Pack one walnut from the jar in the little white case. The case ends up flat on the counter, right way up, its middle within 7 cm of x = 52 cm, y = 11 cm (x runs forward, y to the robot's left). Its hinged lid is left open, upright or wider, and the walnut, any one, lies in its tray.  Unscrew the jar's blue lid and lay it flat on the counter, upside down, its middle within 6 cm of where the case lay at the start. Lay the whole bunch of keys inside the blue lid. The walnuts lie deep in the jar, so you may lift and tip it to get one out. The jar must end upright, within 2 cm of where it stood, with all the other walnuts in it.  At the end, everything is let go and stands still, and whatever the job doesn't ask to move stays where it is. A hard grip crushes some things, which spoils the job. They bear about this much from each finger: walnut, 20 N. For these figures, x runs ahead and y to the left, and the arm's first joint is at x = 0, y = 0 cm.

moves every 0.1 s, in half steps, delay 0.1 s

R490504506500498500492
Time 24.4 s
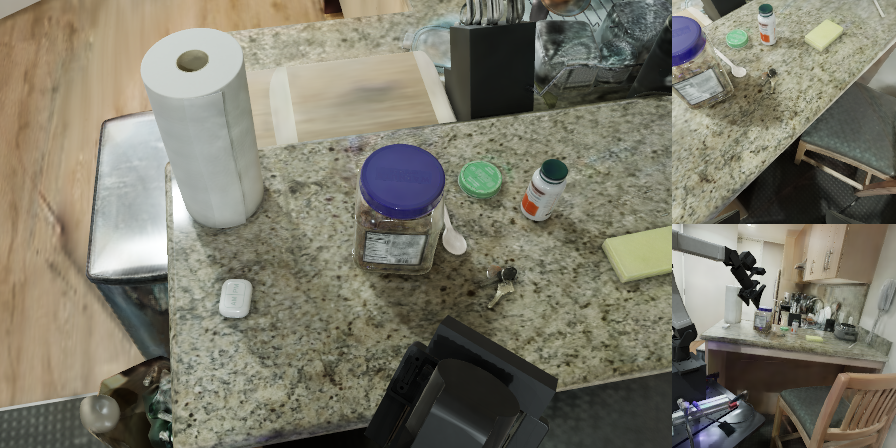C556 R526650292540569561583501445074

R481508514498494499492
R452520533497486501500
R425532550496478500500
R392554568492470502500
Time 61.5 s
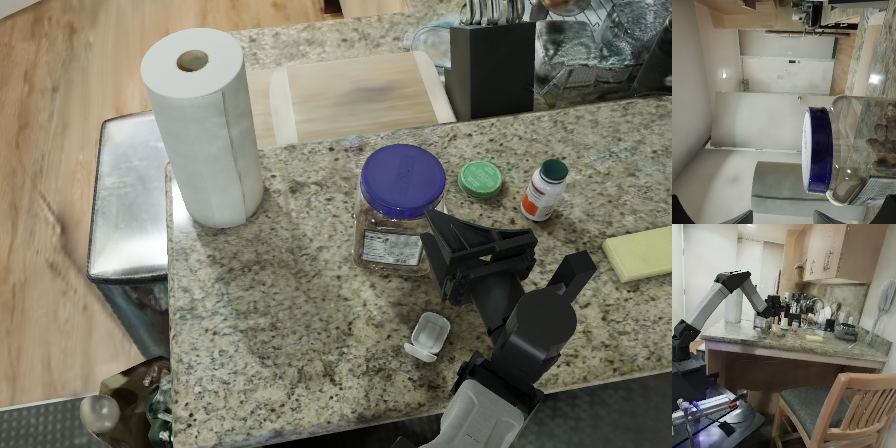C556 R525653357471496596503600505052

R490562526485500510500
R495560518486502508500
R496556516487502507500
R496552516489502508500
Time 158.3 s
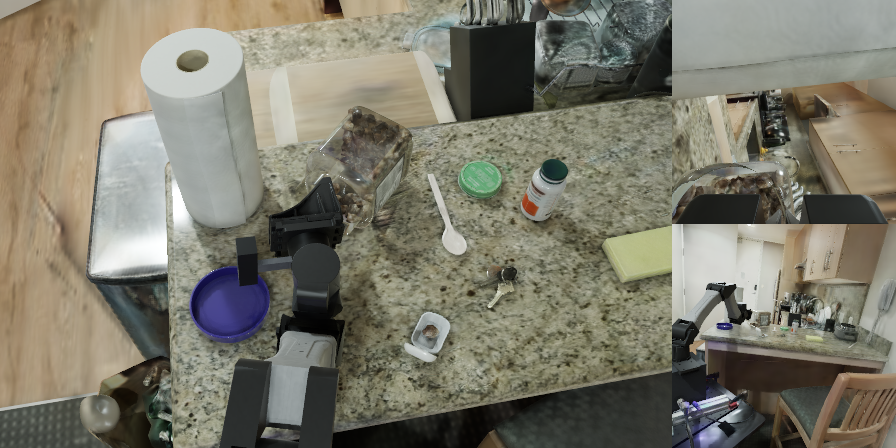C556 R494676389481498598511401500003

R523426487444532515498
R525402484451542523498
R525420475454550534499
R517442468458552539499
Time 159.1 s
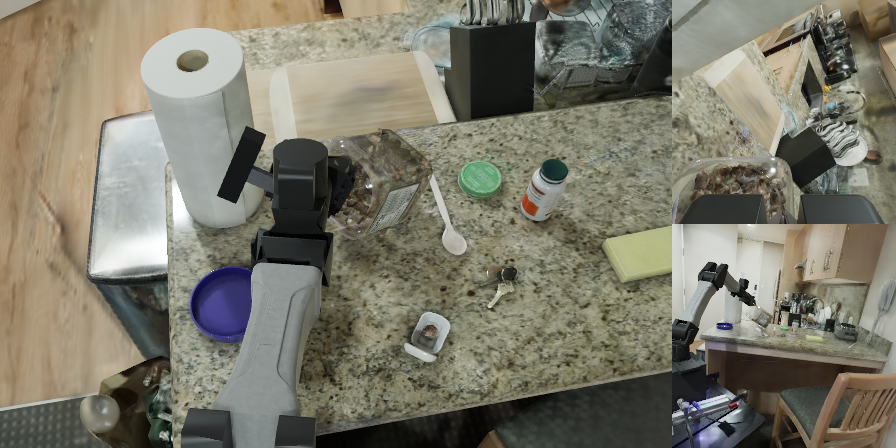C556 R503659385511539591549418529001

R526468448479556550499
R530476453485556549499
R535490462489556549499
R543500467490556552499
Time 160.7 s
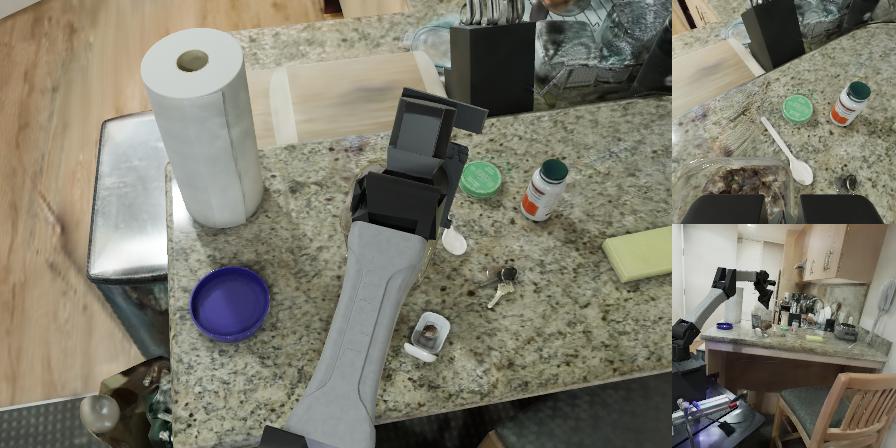C556 R529663368534566567590497457001

R492502527513500505500
R486502517507498504500
R485500510505496503500
R485500510504496502500
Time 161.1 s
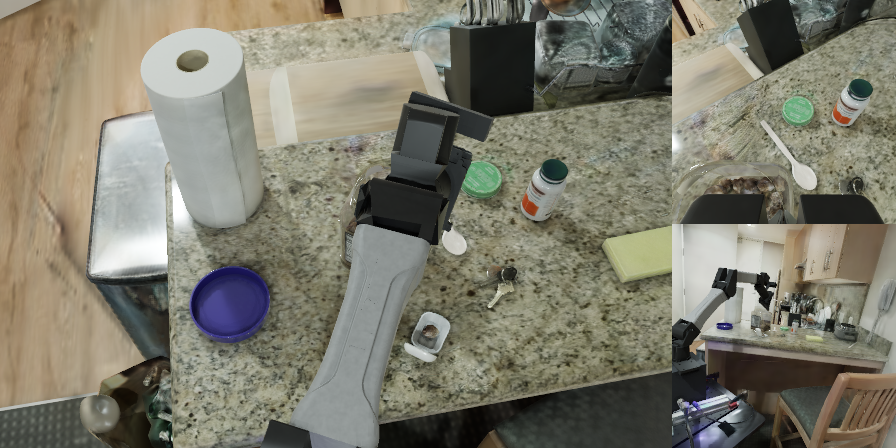C556 R530664370534563569590500455001

R486500508
R484500505
R484500505
R484500505
R486500504
R489500503
R489500503
R492500502
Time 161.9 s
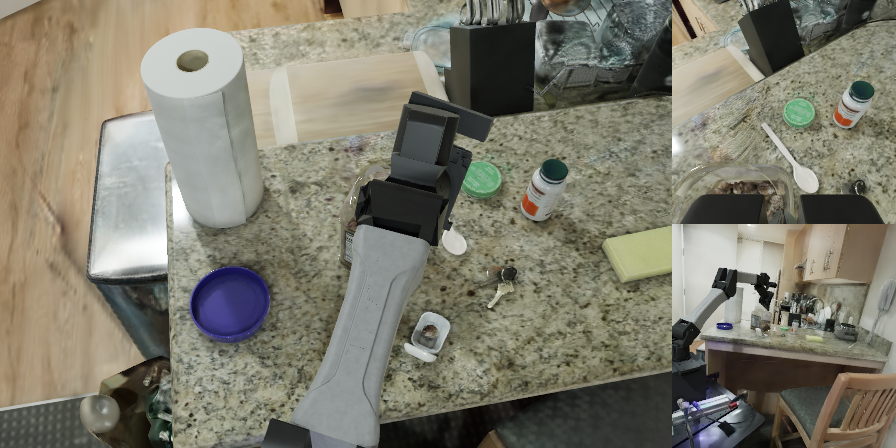C556 R530664371534563570590501456001

R492500502
R493500501
R495500502
R495500502
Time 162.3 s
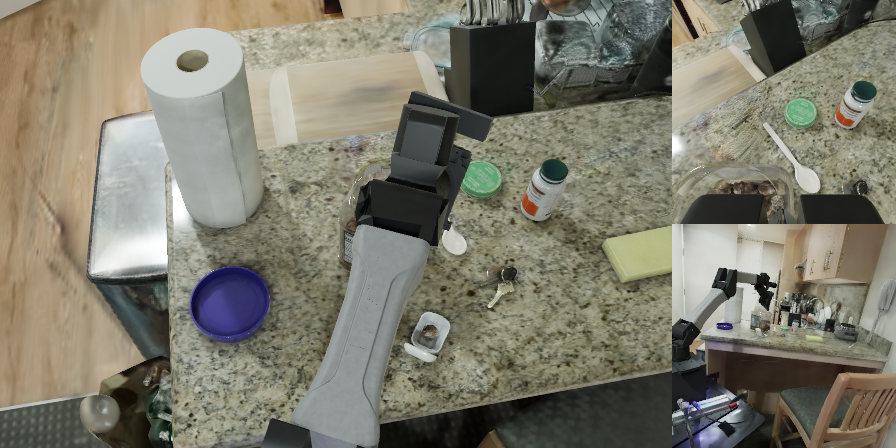C556 R529664371533563571590501456001

R496500500
R496500500
R496500500
R496500500
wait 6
R501500498500500500526
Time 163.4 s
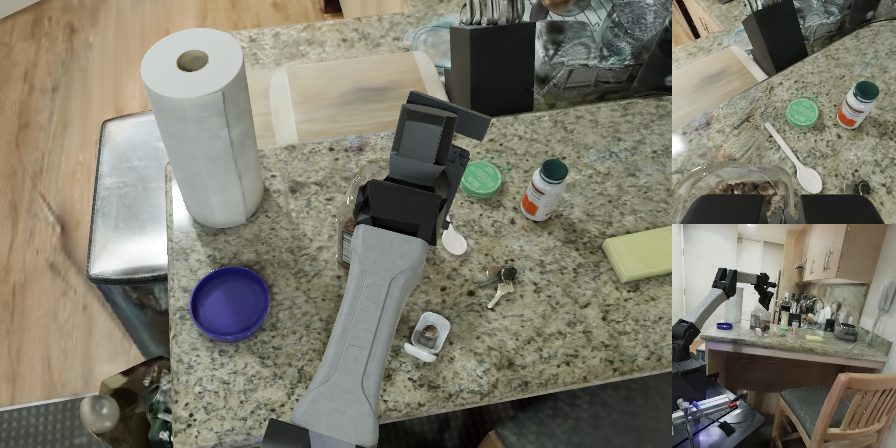C556 R529664371533563571590502457001

R501500498500500500526
R501498498500500500521
R507488499
R514486499
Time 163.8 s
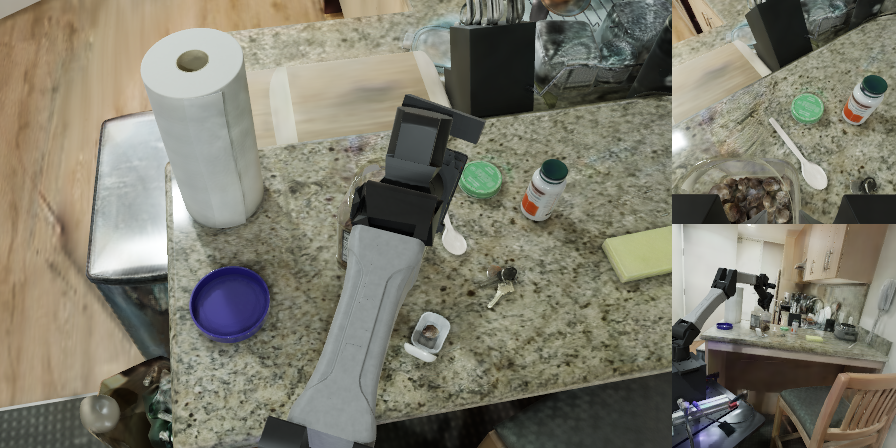C556 R527666371531564570591502458027

R514486499
R512476495
R510464494505502496500
R507428495511502492500
R509394496516502491500
R500382484523502487513
R490386469526500487513
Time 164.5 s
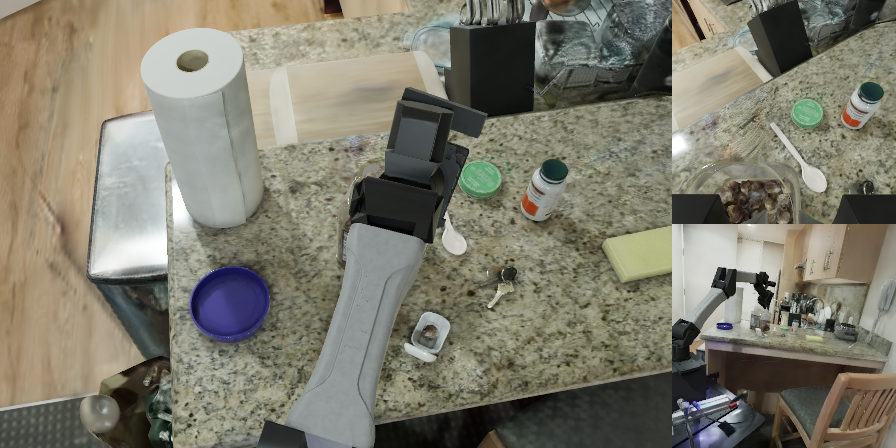C556 R527658371532560573591503458033

R469430440520500488506
R454464434517498489500
R440492426513498489500
R438500425514498487500
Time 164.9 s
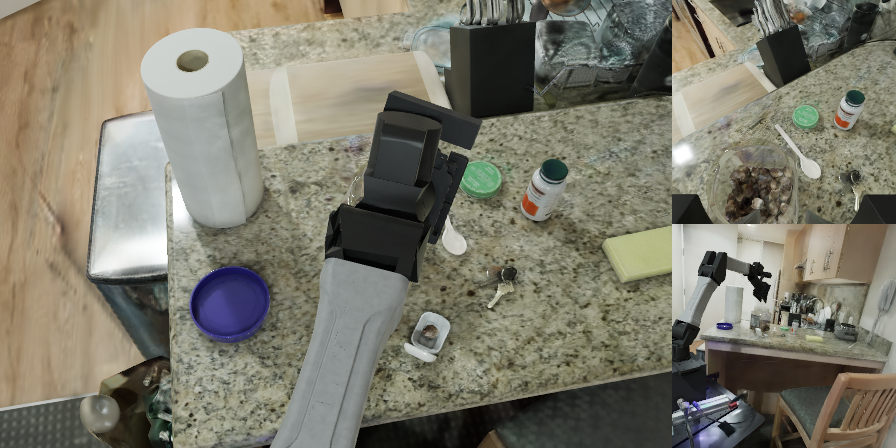C556 R519651356531556577592504460039

R443510437519500486500
R453512449527502485500
R471538482528504486500
R486564508527506488500
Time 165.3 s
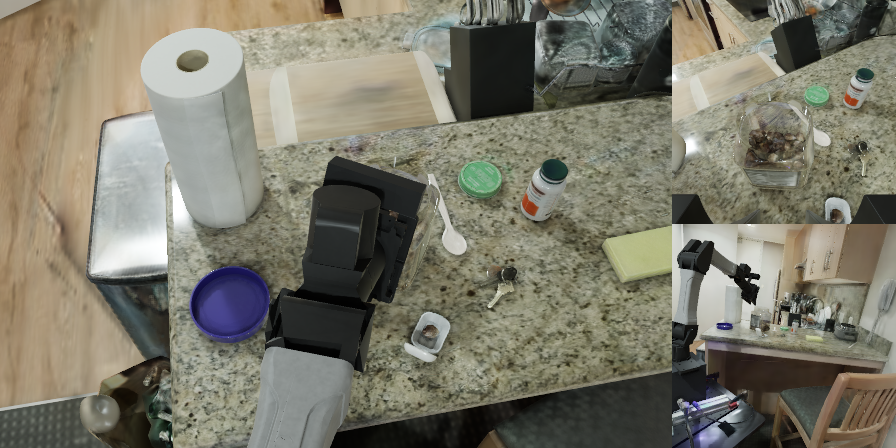C556 R507657343529551581593502465039

R501584528525508488500
R505596532522508489500
R504602534519508490500
R501618532514508492500
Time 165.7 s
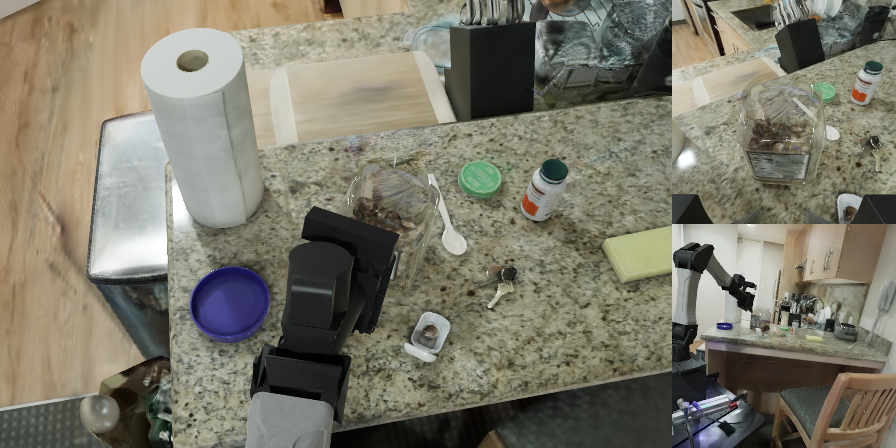C556 R505670345531543585593502465039

R501612519504506493500
R502596508498506495500
R508556507500506496500
R510530508503508495500
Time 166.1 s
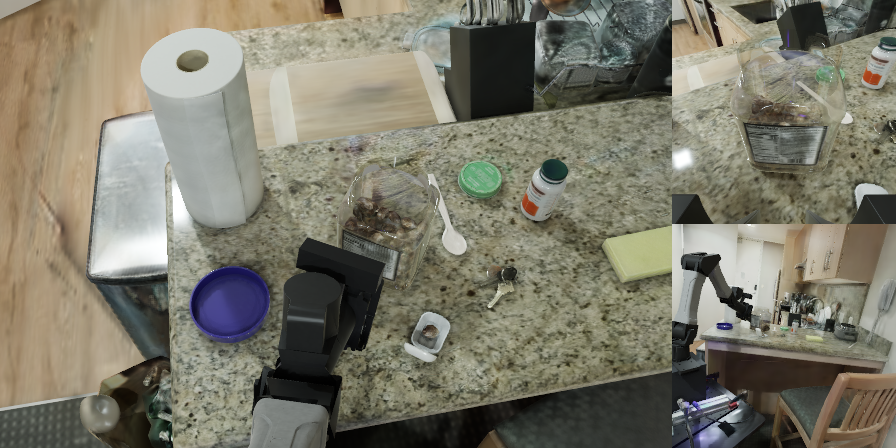C556 R504684346531543585594502465039

R509526505500506496500
R509532500497506496500
R508536498495506497500
R506538497495506497500
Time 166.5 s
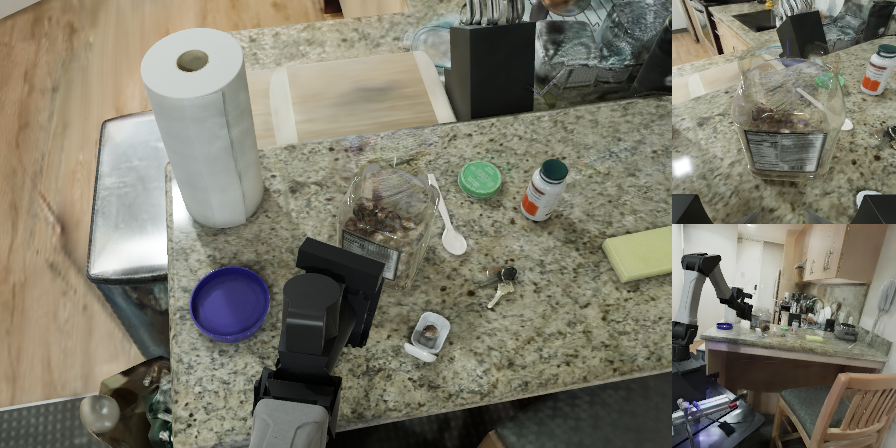C556 R504682347532540586593502464039

R505538496492506498500
R503528495494504499500
R502512496
hold
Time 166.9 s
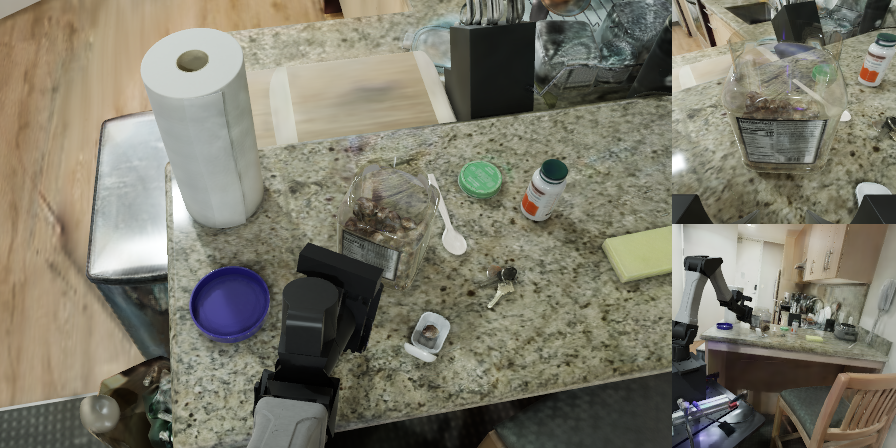C556 R505687346534542584593500462039

hold
hold
hold
R504502514502500501507
R508508523503500499507
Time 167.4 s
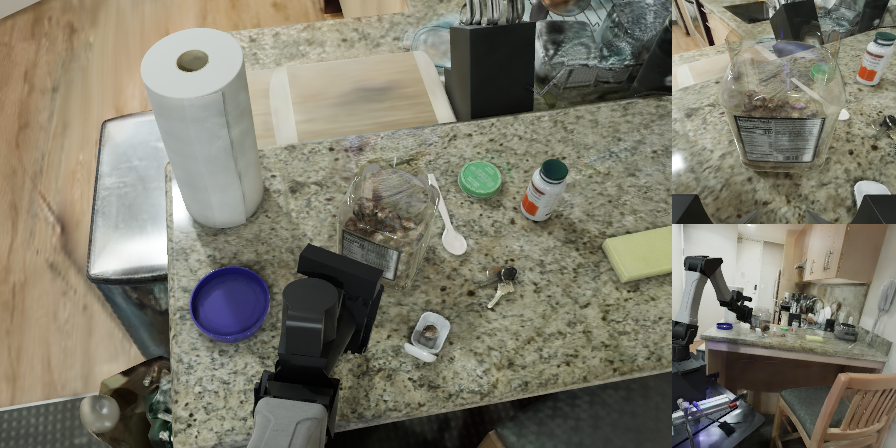C556 R505687346535542584592500462042

R515518543
R523522558502502501500
R528512570
R528502570507502499500
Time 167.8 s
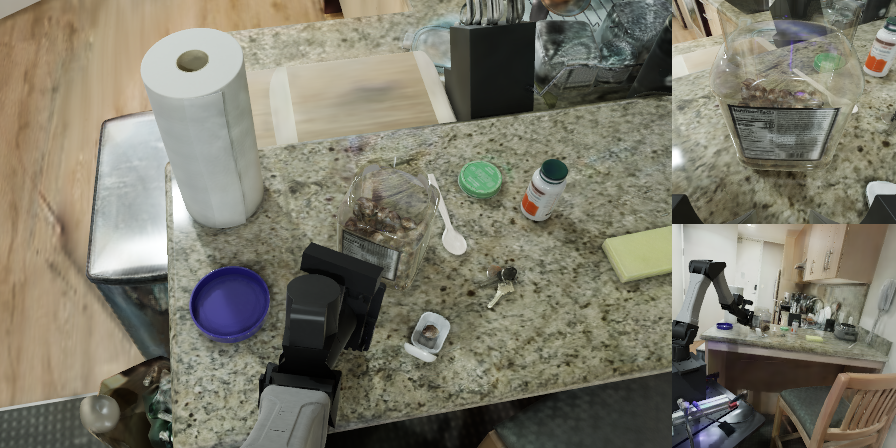C556 R505695352535545582592499462046

R528492557507502499500
R529490543
R527486533
R526486532
